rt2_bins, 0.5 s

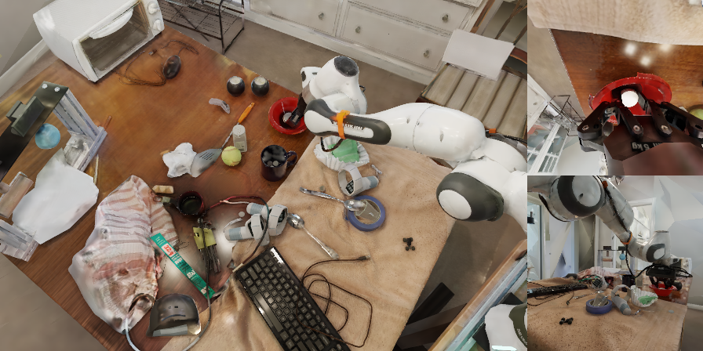R 874 -17 24, 37 13 -92, -32 95 0, 41. Camera 359 546 1046, 35 -30 -89, -65 -76 0

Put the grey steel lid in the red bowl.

0 128 128 132 128 128 128 87
